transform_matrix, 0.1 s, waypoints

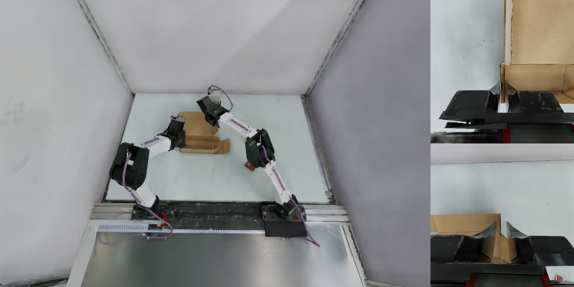R 515 26 116, 81 -5 -58, -5 -100 2, 27. L 372 209 45, 62 0 -78, -2 -100 -2, 8. Camera -179 2 985, 50 2 -87, 1 -100 -1
right matrix: 0.585 -0.050 0.809 0.515 -0.012 -0.999 -0.053 0.026 0.811 0.022 -0.585 0.116; gripper: 0.027
left matrix: 0.780 -0.021 0.625 0.372 -0.026 -1.000 -0.001 0.209 0.625 -0.016 -0.781 0.045; gripper: 0.008

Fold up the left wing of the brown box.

right matrix: 0.579 -0.061 0.813 0.508 -0.010 -0.998 -0.067 0.025 0.815 0.031 -0.578 0.140; gripper: 0.026
left matrix: 0.780 -0.021 0.625 0.373 -0.026 -1.000 -0.001 0.208 0.625 -0.015 -0.780 0.045; gripper: 0.000
